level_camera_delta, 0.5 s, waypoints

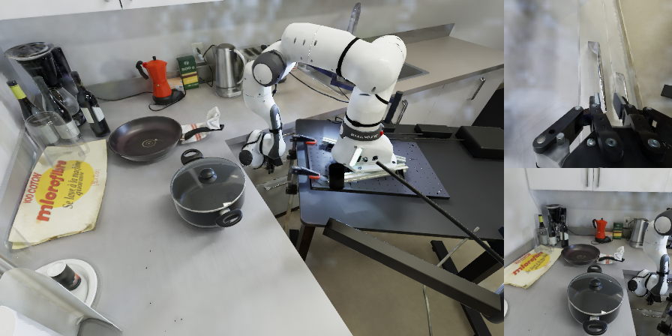R 115 949 1062, 43 66 62, 31 54 -78, 26. Camera 1136, 0 68 73, 100 0 0

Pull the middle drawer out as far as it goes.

R525510509515506483500
